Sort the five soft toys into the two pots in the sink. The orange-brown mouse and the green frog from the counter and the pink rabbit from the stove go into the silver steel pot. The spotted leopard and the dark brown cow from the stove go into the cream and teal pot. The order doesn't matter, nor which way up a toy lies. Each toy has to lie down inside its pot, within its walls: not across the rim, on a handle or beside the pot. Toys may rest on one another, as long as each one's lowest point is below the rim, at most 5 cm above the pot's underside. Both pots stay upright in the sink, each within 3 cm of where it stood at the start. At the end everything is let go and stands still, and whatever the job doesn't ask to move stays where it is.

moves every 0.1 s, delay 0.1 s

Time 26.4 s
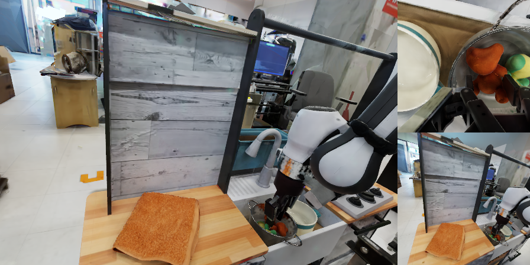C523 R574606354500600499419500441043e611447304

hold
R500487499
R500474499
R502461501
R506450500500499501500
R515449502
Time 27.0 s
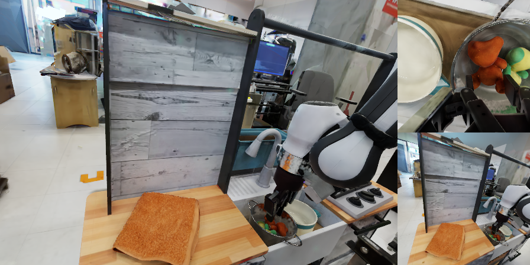C523 R573602356500600500419500441043e612444303

R525452504500498501500
R534460507
R539466510500497501500
R540472511500497502505
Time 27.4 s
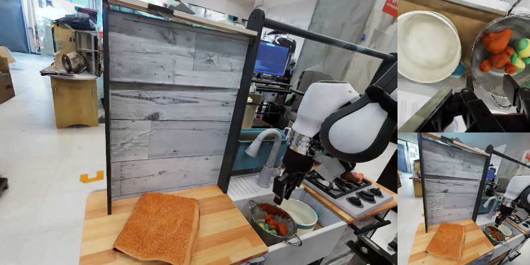C523 R579590361501600502420501439043e617435302

R539476513501497502505
R538479514501497502506
R537481515501497502500
R537482515501497502500
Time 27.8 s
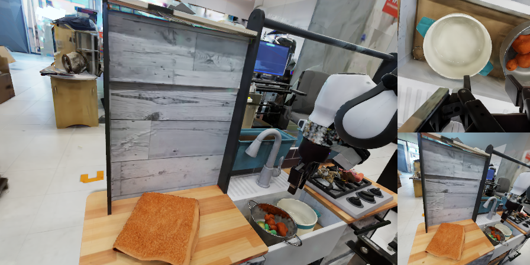C523 R591585368500600503422502438049e625431302

R537483517501496501500
R537484519501496501500
R537485522502496501500
R536487524502497501505
